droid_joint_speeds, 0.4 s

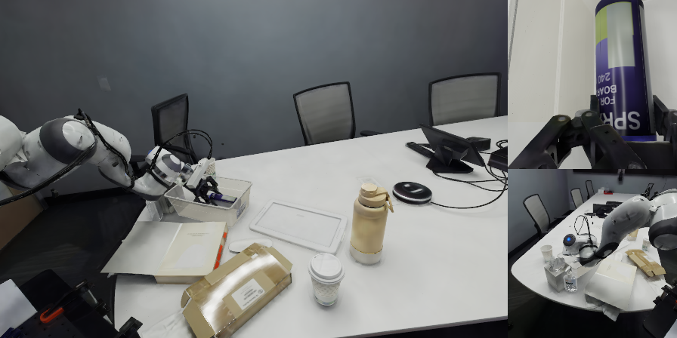R joints 32 84 -23 -57 -26 143 -41, 768 155 34, 38 -48 -79, -92 -11 -38, 50. Camera 118 -520 653, 72 51 -47, 52 -85 -12

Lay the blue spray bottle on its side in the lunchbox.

[0.01, -0.01, -0.01, -0.01, 0.01, 0.01, 0.00, 0.88]
